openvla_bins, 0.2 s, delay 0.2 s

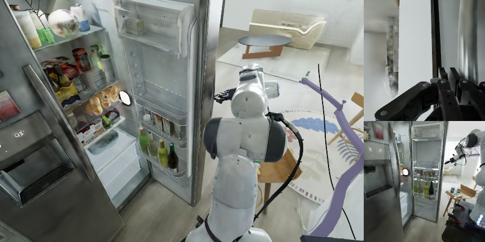R 178 -133 1110, -72 3 69, -57 53 -63, 10. Camera 1762, -1 -75 -66

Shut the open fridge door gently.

118 141 113 128 127 126 29
